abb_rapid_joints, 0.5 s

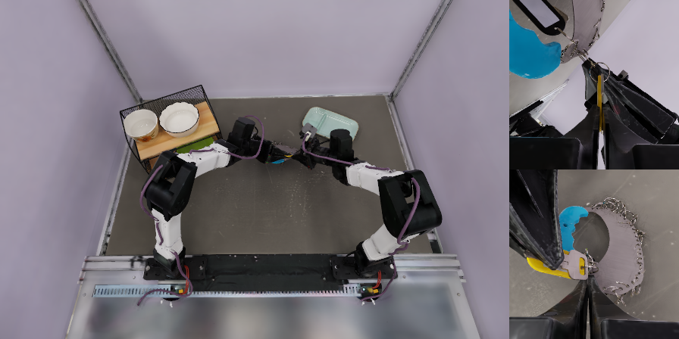R joints 15 92 43 22 -40 -19, 368 -101 107, 48 80 -36, 86 -52 -1, 2. L joints -32 112 72 1 35 -97, 357 -65 133, 23 -82 -52, 64 -27 72, 4. Camera -165 16 960, 49 3 -87, 0 -100 -3
T_ROB_R: MoveAbsJ [14.7,92.1,42.8,22.0,-40.2,-18.9], vmax, fine, tool0;
T_ROB_R: g_MoveTo 1.9;
T_ROB_L: MoveAbsJ [-32.3,111.8,72.2,0.9,34.5,-97.2], vmax, fine, tool0;
T_ROB_L: g_MoveTo 3.9;

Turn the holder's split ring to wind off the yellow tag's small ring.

T_ROB_R: MoveAbsJ [14.7,92.7,43.1,22.6,-40.4,-18.8], vmax, fine, tool0;
T_ROB_R: g_MoveTo 0.0;
T_ROB_L: MoveAbsJ [-32.0,112.0,72.5,1.1,35.0,-96.5], vmax, fine, tool0;
T_ROB_L: g_MoveTo 0.1;
